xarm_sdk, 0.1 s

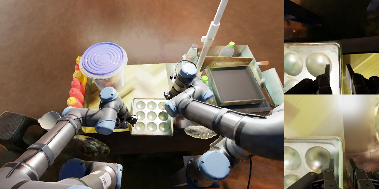R 395 -194 74, 2 11 -99, -7 -99 -11, 26. L 254 66 74, -11 -23 -97, 8 97 -24, 28. Camera -85 -7 984, 51 0 -86, -5 -100 -2
right.set_servo_cartesian([394.7, -193.8, 74.1, -173.4, -0.9, -4.3])
right.set_gripper_position(253)
left.set_servo_cartesian([254.4, 66.3, 73.8, -166.2, -5.2, 174.1])
left.set_gripper_position(271)

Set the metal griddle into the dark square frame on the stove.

right.set_servo_cartesian([394.2, -194.7, 70.0, -173.5, -0.8, -4.3])
right.set_gripper_position(256)
left.set_servo_cartesian([254.7, 66.3, 70.7, -166.1, -5.3, 174.2])
